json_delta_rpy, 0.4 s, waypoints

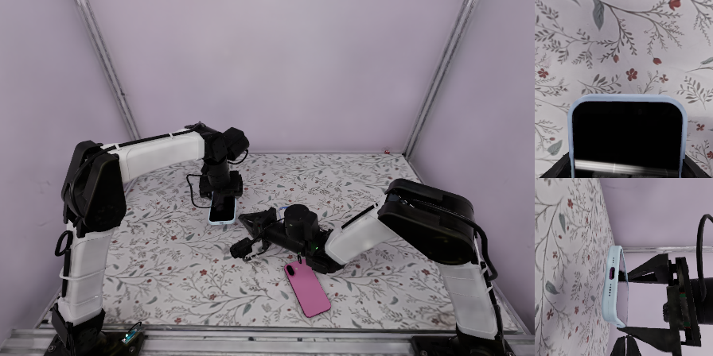R 283 87 120, 53 84 -11, 9 7 99, 0. L 379 155 109, 26 4 -96, 8 -100 -2, 75. Camera -175 4 651, 76 2 -65, 2 -100 -2

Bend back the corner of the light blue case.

{"right": {"position": {"x": 3.3, "y": 10.1, "z": 23.8}, "rotation": {"roll": 2.8, "pitch": -5.1, "yaw": 1.8}}, "left": {"position": {"x": 4.4, "y": -2.4, "z": 1.2}, "rotation": {"roll": -0.5, "pitch": -1.1, "yaw": 0.0}, "grip": 0.36}}
